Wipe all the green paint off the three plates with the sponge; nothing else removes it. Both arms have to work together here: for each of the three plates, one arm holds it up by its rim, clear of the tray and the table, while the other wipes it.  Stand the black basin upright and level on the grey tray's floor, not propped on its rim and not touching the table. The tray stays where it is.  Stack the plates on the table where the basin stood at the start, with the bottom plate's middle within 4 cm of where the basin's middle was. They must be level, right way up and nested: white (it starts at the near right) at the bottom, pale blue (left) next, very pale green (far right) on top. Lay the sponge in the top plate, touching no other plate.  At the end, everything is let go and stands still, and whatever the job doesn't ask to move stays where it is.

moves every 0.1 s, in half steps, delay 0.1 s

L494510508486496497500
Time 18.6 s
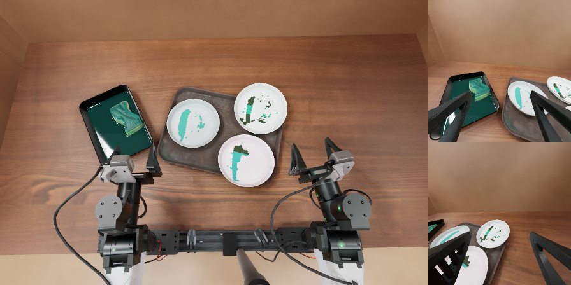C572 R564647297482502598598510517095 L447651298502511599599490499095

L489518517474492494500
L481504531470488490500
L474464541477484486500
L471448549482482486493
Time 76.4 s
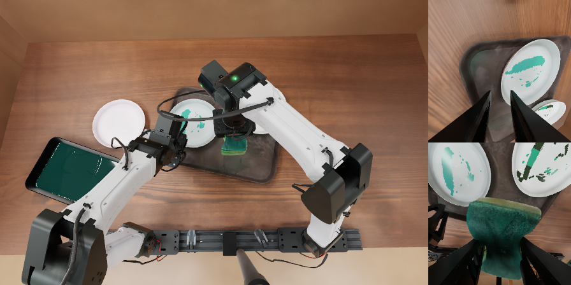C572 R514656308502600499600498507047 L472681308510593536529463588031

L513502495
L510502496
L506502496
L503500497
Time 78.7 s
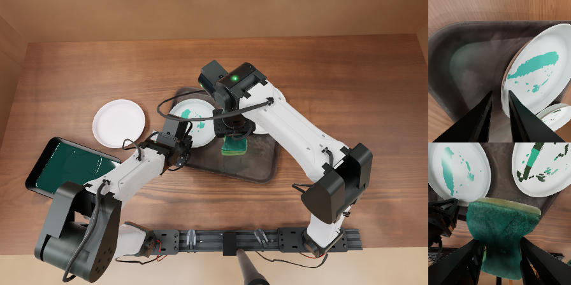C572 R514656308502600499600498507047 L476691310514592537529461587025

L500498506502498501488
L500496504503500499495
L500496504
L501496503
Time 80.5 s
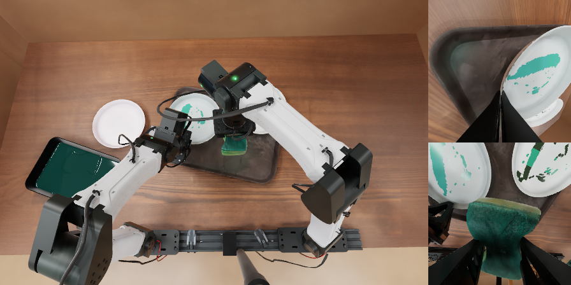C572 R514656308502600499600498507046 L477682311515592537530460587003

R474498511 L543452468504510500498
R456496519501500503500 L545466460504510502498
R440498525505500504500 L540476456501508503498
R445510518 L531482465504504502498
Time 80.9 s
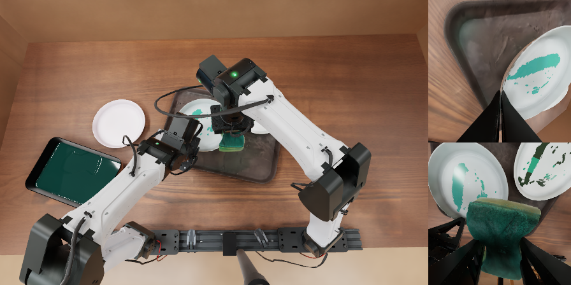C572 R511653311499600502600501507046 L484676303518593533538462585003

R455524505 L523484475504502502498
R465530501495500496500 L518488477503502503498
R473530498493500495500 L513490479
R473528498495500496500 L512488486504500502498
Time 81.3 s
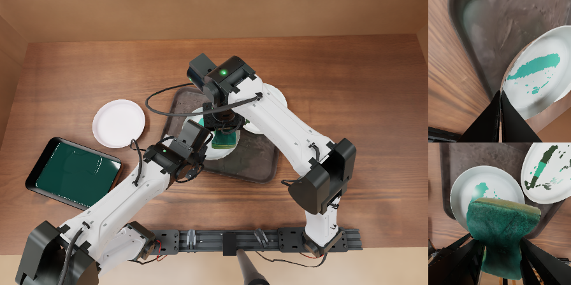C572 R506654312499600502600501507046 L489675297519593531542464584003

R473526498 L508488490506500502498
R476526496495500496500 L508488490
R476526496495500496500 L508488490506500502498
R475528498495500496500 L508488490504500502498
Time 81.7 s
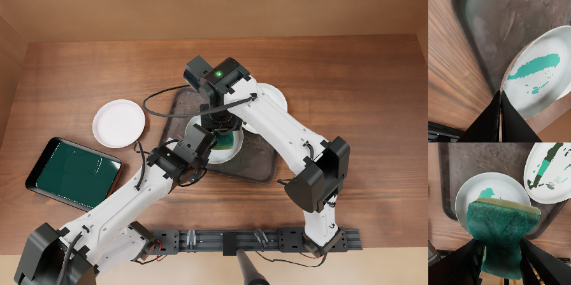C572 R505656312500600501600500507046 L491675294519594530543465583003

R477524497495498496500 L507490494
R479520498 L504490500
R482518497 L503488503506498500498
R484518498 L502488505506498500498
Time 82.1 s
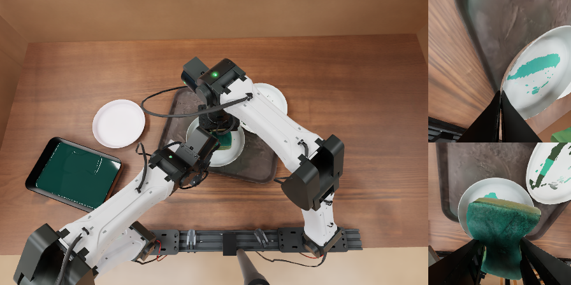C572 R504657312501600500600499507046 L491675292518594528544466583003

R484516498 L502488505506498500498
R484516496 L502488505508500501498
R486514497 L501490507506500500498
R493508497 L500492506
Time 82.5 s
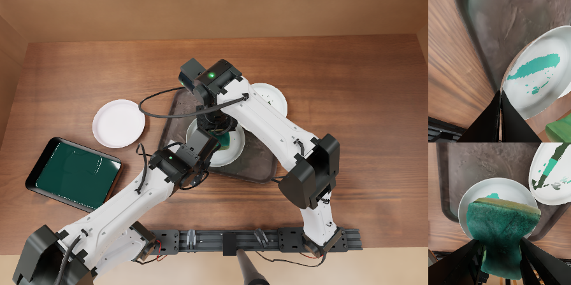C572 R502659312501600499600499508046 L491674292518594530544465583003

L500496504
hold
hold
hold
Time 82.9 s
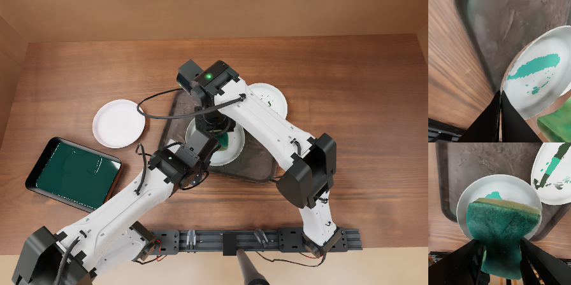C572 R502659312502600499600499507046 L491674293517594531544465582003

hold
R507520492494500498500
R516540483491500496500
R517558481488500497500
R514562486491500501500
R506548496
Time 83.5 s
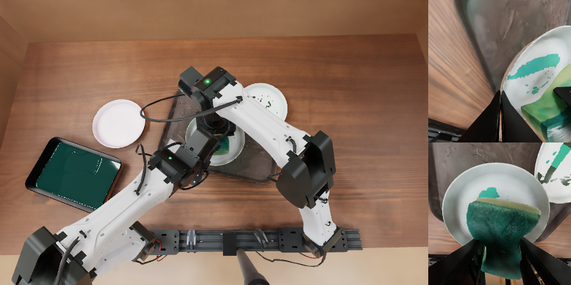C572 R502666311503600496600497507046 L491674293518593531544464582003

R505540498498500506500
R504532502
R507528499
R510520496499508502500
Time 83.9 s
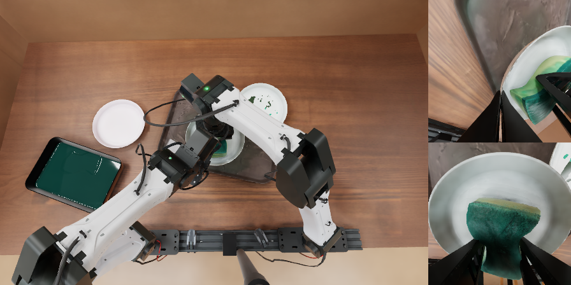C572 R501672311501600496600499507046 L491674293517594531544465583003

R511516494499518502500
R506510496500528500500
R498506499502532501500 L504500502
R492506510502536501500
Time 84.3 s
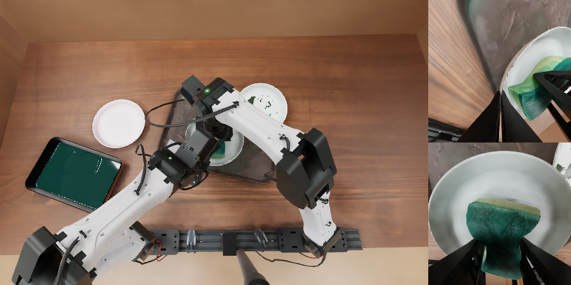C572 R500674310499600495600501500046 L491674293517594531544465583003

R487504521503538499500
R495506524503538499500
R505512519500536496500
R525512508497536492500 L500502496
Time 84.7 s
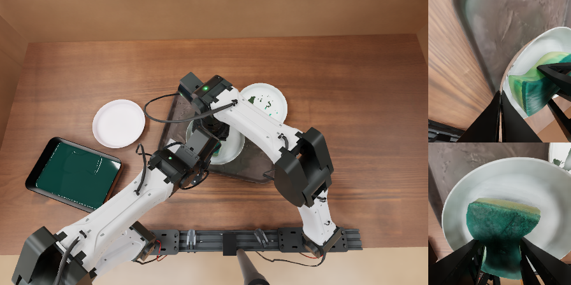C572 R498673312496600496599503484046 L492673293518593532544464582003

R535512504497536492500 L500502496
R542512493497536492500
R552512484495536491500
R549508486497538492500 L495500502
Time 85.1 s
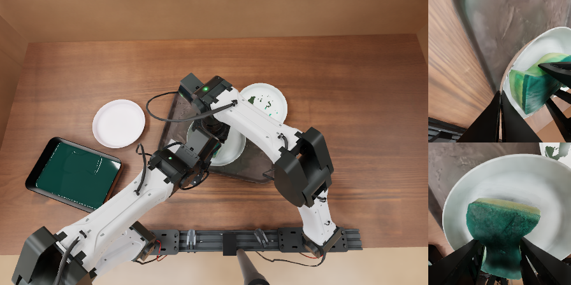C572 R499674311497600495595501470046 L492674292520593530544465582003

R543506485499538493500 L491500507502496505498
R526506489500538494500 L488500508504494506498
R516506493500538494500 L491500507504494506498
R502506501500538496500 L491500507505494504498
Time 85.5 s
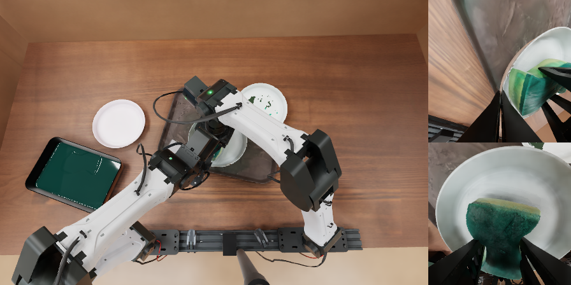C572 R500674310496600495589501454046 L493674292520594529545465582003

R494506508502538494500 L493500506
R491506518502538494500 L496500505
R488508523500536494500
R502510522499536493500 L507502494
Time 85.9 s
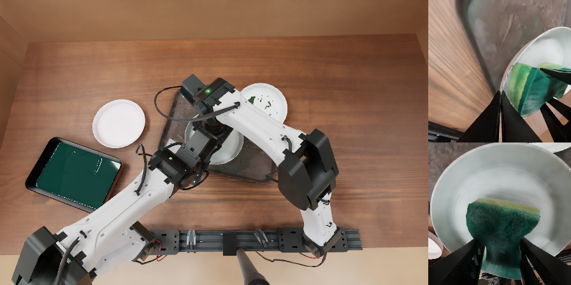C572 R498673311495600496579502439046 L491673294515593533544464582003

R513512521499536493500 L509502493495504496498
R529512510499536491500 L507502492495504496498
R539514501497536490500 L507502492495504496498
R542514493497536490500 L507502494495504496498
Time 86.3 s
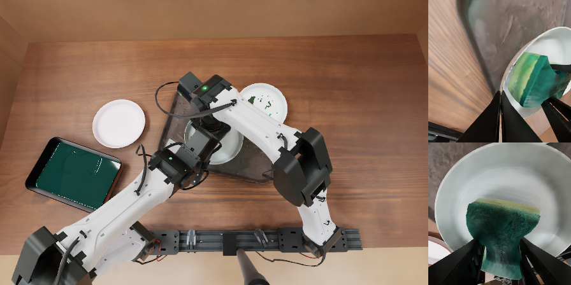C572 R497673312495600495569500428046 L491673294516593533543464583003

R544512488497538490500 L504502495
R532508496500540494500
R522506505502540494500 L497500503
R514478514505530498500 L494500504
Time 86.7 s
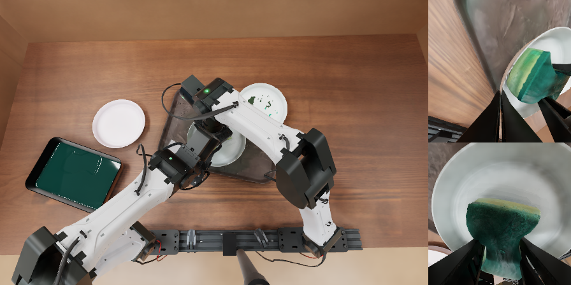C572 R498674311496600494557498418046 L492674292519594530544465583003

R507450520508520501500 L494500504
R514426514507512499500 L496500505
R522412505502508494500
R522440505502506494500
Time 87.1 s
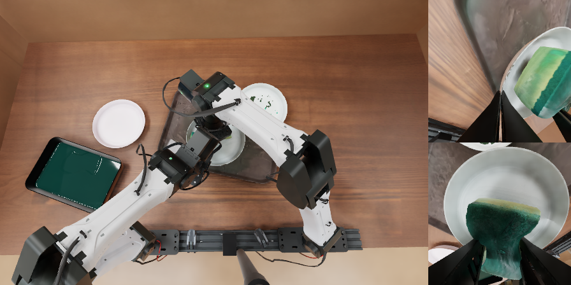C572 R499667310496600493549496413046 L492674293518593531544464582003

R511470515507504499500
R514494514505502498500
R515496511505502498500
R515496511505502498500
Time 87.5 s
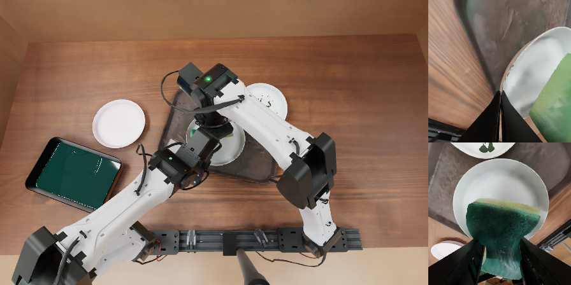C572 R499661310496600494549496413046 L492673293518593531544464582003

R515496511503502497500
R516496509
R511496509
R507496505
R504496500
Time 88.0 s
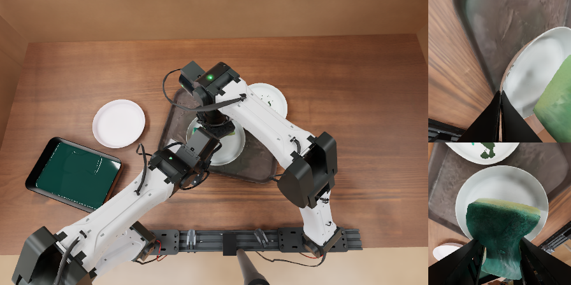C572 R501661312498600495547497412046 L492673293518593531544464582003

R501496498
R501496498
R501496498
hold
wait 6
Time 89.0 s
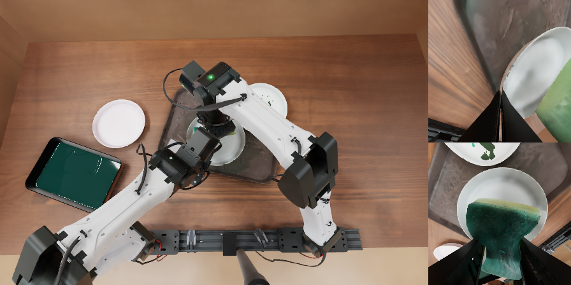C572 R501661312498600495547497412046 L492674293518593531544464582003

hold
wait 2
R529498492499502497500 L475500507502488501498
R559494487 L453502515502478501498
R552492493 L454502512502478501498
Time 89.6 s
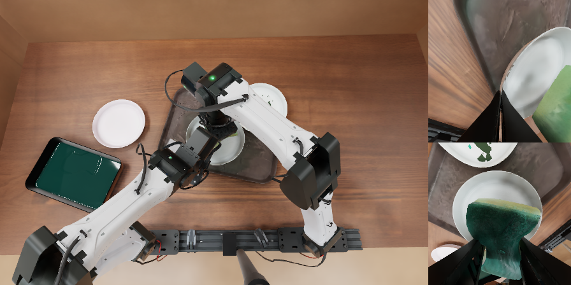C572 R504661310499600493547495412046 L491674294517593531542464583003

R556486501504502500500 L444502510502474501498
R561492499 L431506511502468501498
R564496498 L425510508501468503498
R569492500505500498500 L422514505498466504498
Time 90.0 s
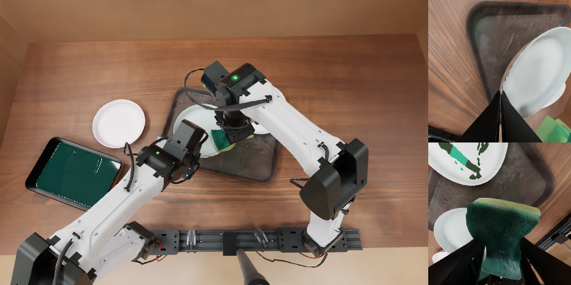C572 R515659309499600494544495411046 L483672298514593534530463588003

R574492500 L420514506500464504498
R568494498 L423514503500466504498
R571494501503500497500 L423514503500464504498
R574496500 L420512506500462504498
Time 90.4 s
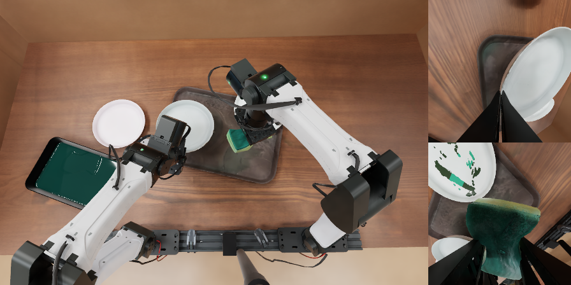C572 R527657308499600495543496410046 L472673301508593536515463592003

R567498499503498497500 L424512506500466504498
R565496501 L420514506500464504498
R565496501503498497500 L413516507500460504498
R551498502 L428516501498466506498
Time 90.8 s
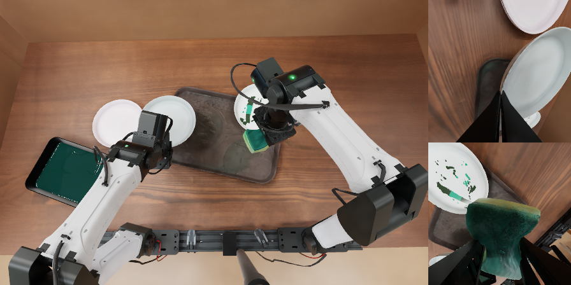C572 R539655307499600497541497409046 L461673305502592538498462592003

R527502502 L428520501496464505498
R506506502 L422520507496462505498
R501508503 L430516506497466503498
R500506504 L428510512498464504498
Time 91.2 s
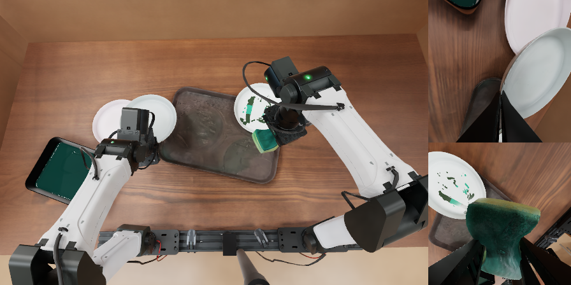C572 R544655306500600498541498409046 L449675307495593537481463591003

R500506504 L423502520503462503498
R500506504 L431500519503466503498
R500506504 L434510514500468504498
R498506504 L437520511498470504498
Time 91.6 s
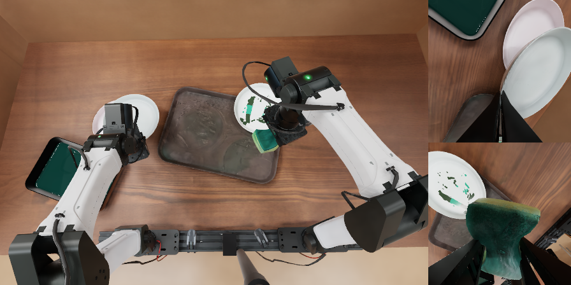C572 R544655307500600498542498409046 L439676310489593535466463587003

R499506502 L436526508498470506498
R499506502 L452518502498476506498
R499506502 L466518503500484504498
R499504502 L475520507502490505498
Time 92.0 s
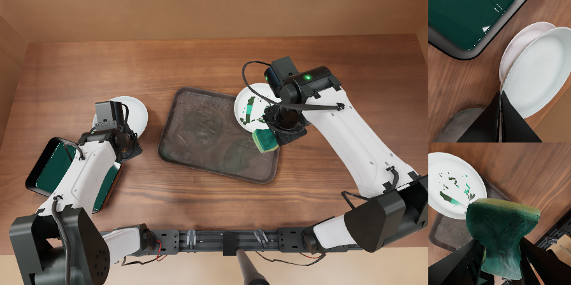C572 R544655307500600498542498409046 L431680312485593533456464582003

R498506499 L479526504502492505498
R497504501 L483530493498492504498
L485532485497494503498
L488538478492494503498
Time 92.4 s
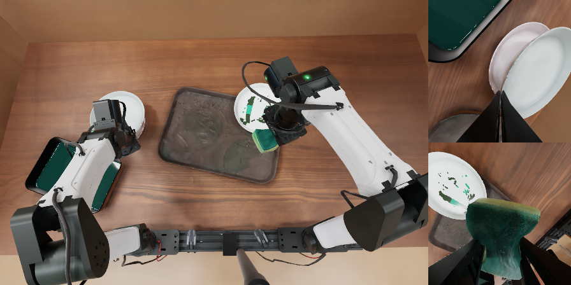C572 R544655307500600498542498409046 L429681316483591537455459579003

L488538478492494503498
L489538478492496503498
L488534476492496503498
L492530473492496503498
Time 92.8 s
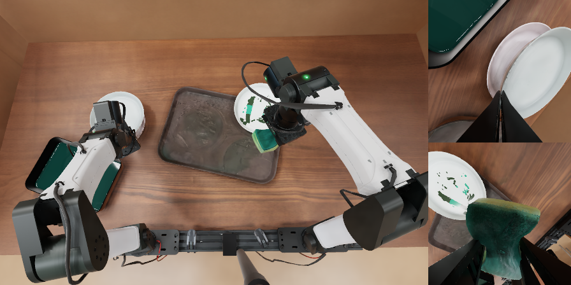C572 R544655307500600497542497409046 L428684317483591538454459578003

L494526474492498503498
L495522474492498503498
L495522474492498503498
L495522474492498503498
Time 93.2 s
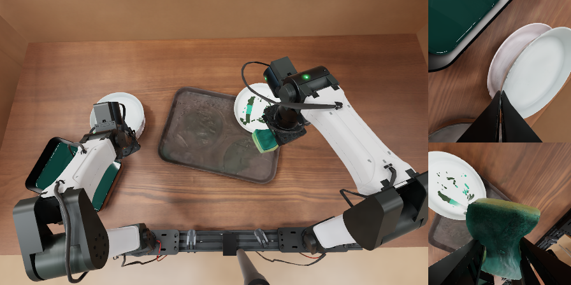C572 R544656307501600497542497409046 L428684317483591538454459578003

L495522474492498503498
L493516480493498501498
L494508489
L496504494
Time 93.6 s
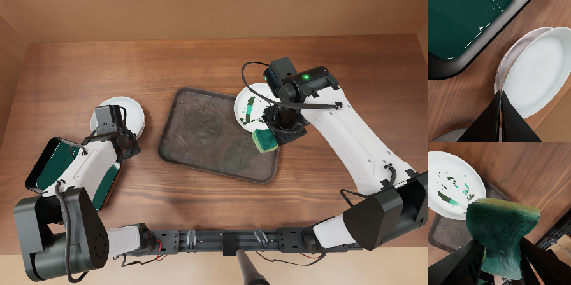C572 R544656307501600497542497409046 L427687314482592535453460579003

L500504496
hold
hold
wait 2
L500500500500500500517
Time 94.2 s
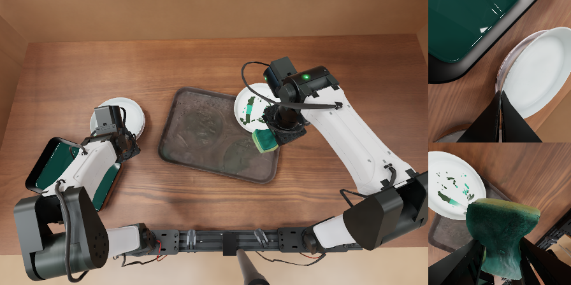C572 R544656307501600497542497409046 L427687314481592535453461579003

L500500500500500500517
L500500500500500500512
hold
hold
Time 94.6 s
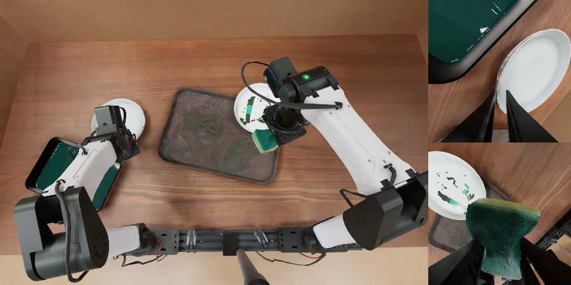C572 R544656307501600497542497409046 L427687314481592535453461579018

hold
L502460505506500502500
L505422513512502503500
L531412519514516503500
L554412531516530504500
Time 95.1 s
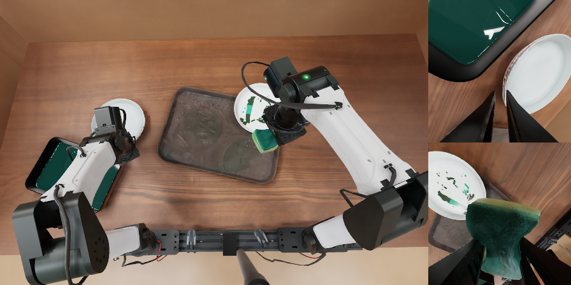C572 R544656307501600497542497409046 L428684311482593531454464581018

L576444525509542504500
L582466523506548502500
L583470530510550502500
L586470533511552500500
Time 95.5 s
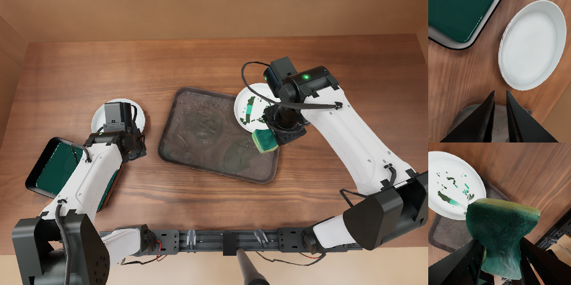C572 R544656307501600497542497409046 L438679312486593535472462588018

L590470535513552499506
L593470538514554497506
L593472538514554497500
L594474539512554496500
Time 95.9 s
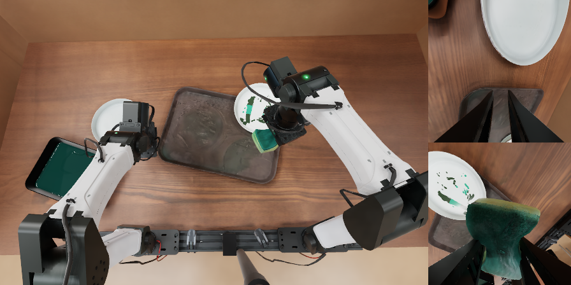C572 R544656307501600497542497409046 L450679315494592539496460592024

L594474539512554498500
L597476538512556498500
L598476536512556498500
L600476536510556496500
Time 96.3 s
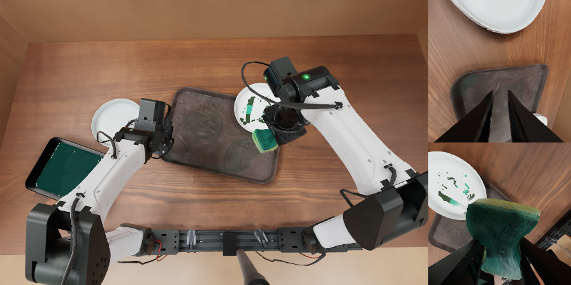C572 R544655307500600497542497409046 L463678318504591542521458588024

L600476536510556496505
L601474537510556496505
L603474534510556496500
L603474534512556496500
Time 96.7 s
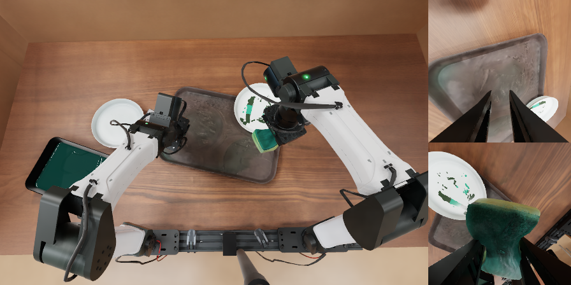C572 R544655307500600497542497409046 L475678321514590541544458579028

L604474532513556495500
L606474532511556494500
L606474531510558496505
L607474529510558496505
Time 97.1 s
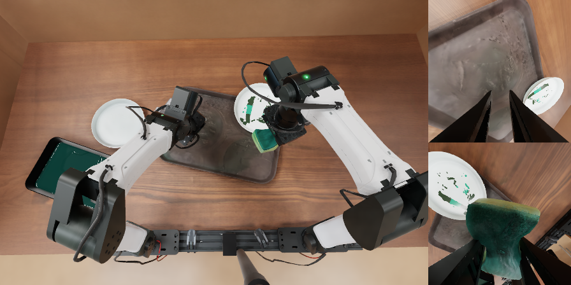C572 R544655307500600497542497409046 L488678325523589539563456564030

L604474525510558496500
L605476524509558495500
L580478516507542494500
L575484513507538494500
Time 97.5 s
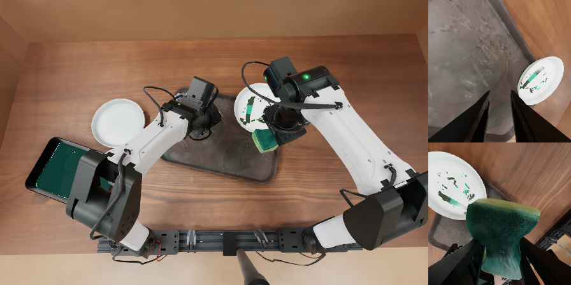C572 R544655307500600497542497409046 L501677329532589534578455544033

L569490511504536495500
L573494512504534495500
L558490506503526493500
L547492506503518493500
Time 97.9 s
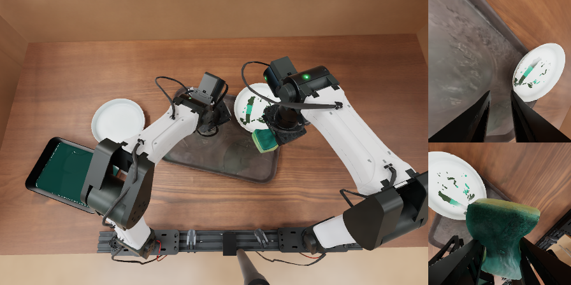C572 R544655307500600497542497409046 L508679331535589529584456532033

L542494509503512493500
L541500510503510493500
L541500510503510493500
L539496511504508491500
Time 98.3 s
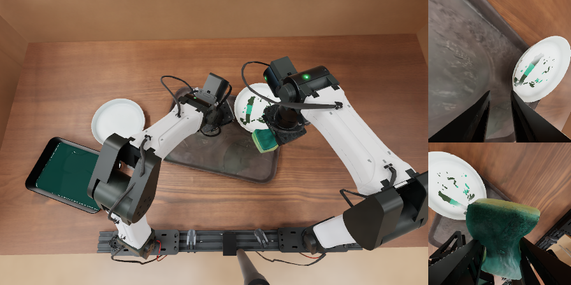C572 R544655307500600497542497409046 L510682331536589527586457529033

L539492511504508491500
L540492512504508491500
L539492511504508491500
L537488509504508491500
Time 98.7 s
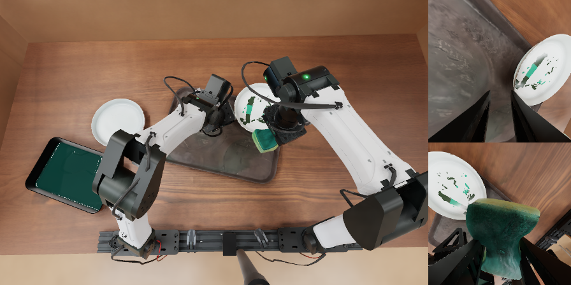C572 R544655307500600497542497409046 L511684332536590527586457528033

L534482507504506491500
L534478507504506491500
L533478509504506491500
L531480508504506491500
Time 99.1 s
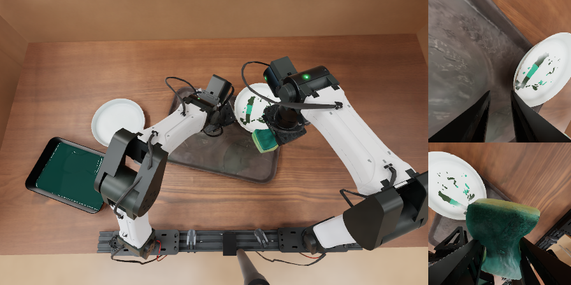C572 R544655307500600497542497409046 L512684332536589527586457527033

L524484504503506493500
L515492500500504496500
L508496501
hold
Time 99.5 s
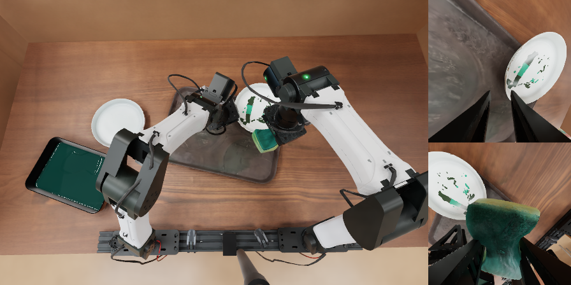C572 R544655307500600497542497409046 L516682333540588527585454525033

hold
hold
hold
L507512499498500499500
L516524502497500497500
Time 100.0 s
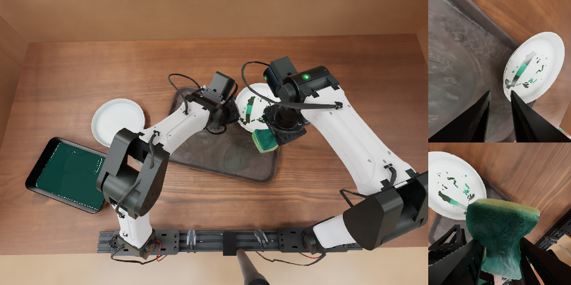C572 R544655307500600497542497409046 L516682333540588527585453524033

L522532505
L522530509
L521526513
L519526517
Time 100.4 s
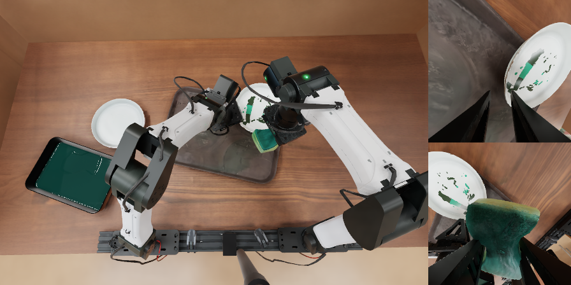C572 R544655307500600497542497409046 L519688333541588525585454523033

L514516514502496496500
L509506510502496496500
L506496507502496496491
L504494506502496496491
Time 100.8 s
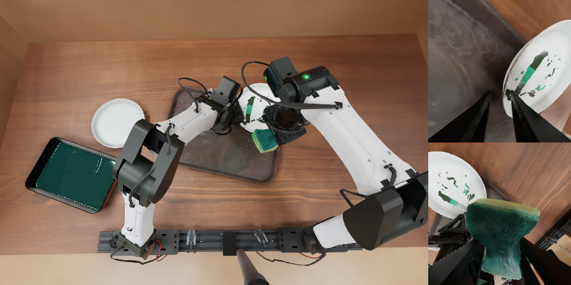C572 R544655307500600497542497409046 L521691335541587525585453523031

L505494504
L503496503
L503496503
L503496503
